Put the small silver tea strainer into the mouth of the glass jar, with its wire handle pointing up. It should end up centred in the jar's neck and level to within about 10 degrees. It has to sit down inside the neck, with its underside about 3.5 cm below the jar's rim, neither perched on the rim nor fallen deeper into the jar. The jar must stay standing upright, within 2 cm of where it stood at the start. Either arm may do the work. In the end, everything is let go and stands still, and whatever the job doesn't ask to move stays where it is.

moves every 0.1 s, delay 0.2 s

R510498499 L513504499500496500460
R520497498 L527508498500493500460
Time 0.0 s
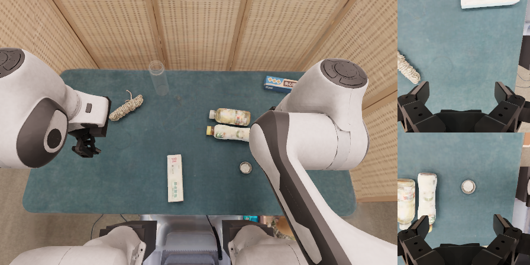C570 R555648298499600498502498400085e557561182 L429644299498600501501501400085e432561179

R530496497 L541512497500489500460
R537495496 L551516496500488499460
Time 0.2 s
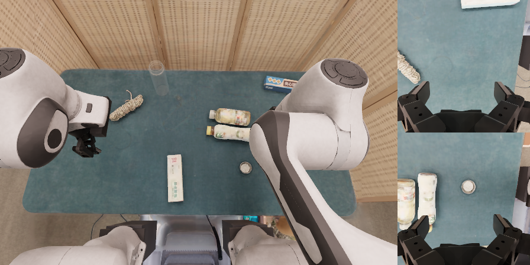C570 R556648298498600498501498400085e557561182 L430644299498600501504501400069e433561179

R538494494 L554519496500487498466
R528495494 L540517497500490498478
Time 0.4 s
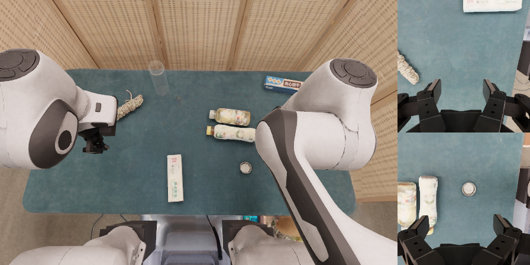C570 R559648299498600499501499400085e557561182 L435645299497600501508501400049e433562179

R526494493 L538518497500490498491
R527494492 L540519498500488497500
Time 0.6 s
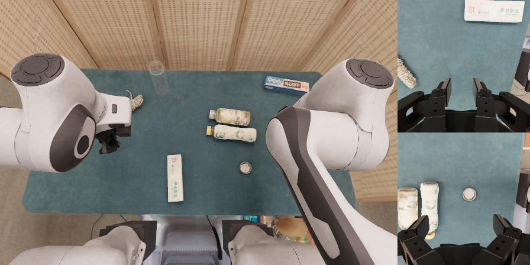C570 R565647299498600499500499400085e557561182 L442647298496600501514502401026e434562179

R532494492 L547520498499487497500
R526495492 L539518498499490497500
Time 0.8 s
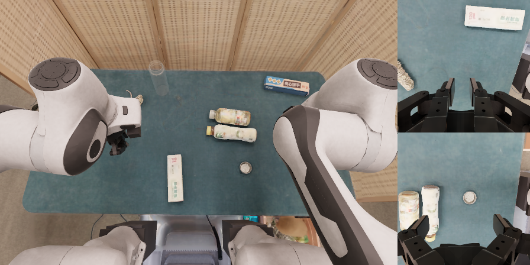C570 R568647299498600500500500400085e557561182 L447648298496600502518502402021e435562179

R524495492 L541519498499490498500
R522495492 L543519498499488497500
